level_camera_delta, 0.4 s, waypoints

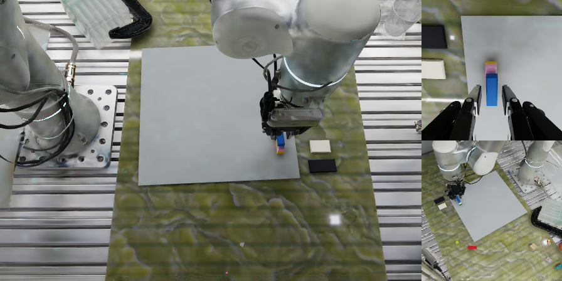R 160 783 315, 0 100 0, -100 0 -4, 27. Camera 827, -1 93 36, 100 1 0

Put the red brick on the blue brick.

R500486501500500500511
